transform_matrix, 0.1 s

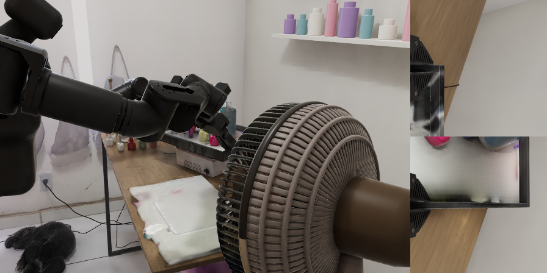R 649 76 140, 60 24 -77, 37 -93 0, 10. L 693 513 144, 75 30 -58, 38 -93 0, 10. Camera 75 -987 569, 39 87 -30, 91 -40 0
right matrix: 0.710 0.374 0.596 0.649 0.288 -0.928 0.238 0.076 0.642 0.003 -0.767 0.140; gripper: 0.010
left matrix: 0.538 0.375 0.755 0.693 0.219 -0.927 0.305 0.513 0.814 0.001 -0.581 0.144; gripper: 0.010

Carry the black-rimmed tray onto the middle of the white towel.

right matrix: 0.709 0.374 0.597 0.647 0.287 -0.927 0.241 0.076 0.644 0.001 -0.765 0.142; gripper: 0.000
left matrix: 0.536 0.377 0.755 0.692 0.218 -0.926 0.307 0.512 0.815 0.001 -0.579 0.144; gripper: 0.000
